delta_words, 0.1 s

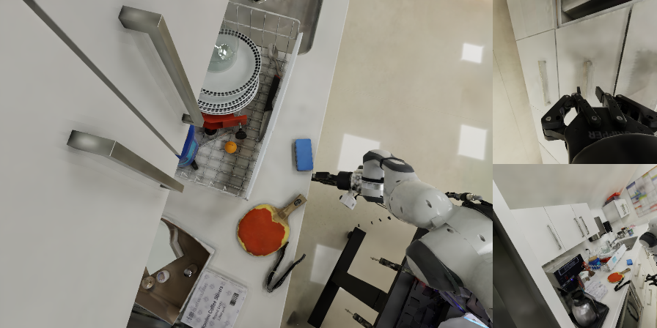R 279 1187 187, -81 55 18, -54 -83 13, 42. Camera 938, 0 98 20, 100 0 0

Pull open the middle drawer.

R left 21 down 18 away 16 cw 1 open 1
